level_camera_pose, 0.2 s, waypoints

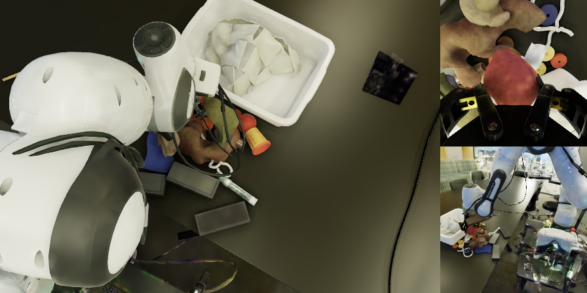R -70 918 391, 11 99 11, -54 -3 84, 60. Camera 1029, 0 96 29, 100 0 0
R482730348511599511446497584060

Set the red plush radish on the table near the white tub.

R481718350511598513435497576020
